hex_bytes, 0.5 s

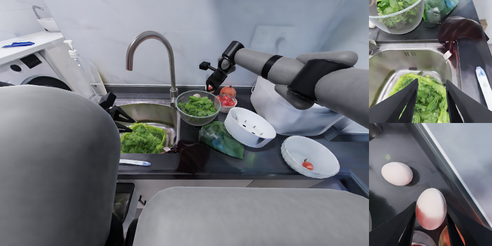R 144 359 621, -26 90 35, 60 -14 79, 41. L -202 338 316, 83 55 10, 4 11 -99, 40. Base. Camera 436, 0 72 70, 100 0 0

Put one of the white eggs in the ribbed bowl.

68F6AA2B87EF7DB65194D8008008008008008008D6800800800
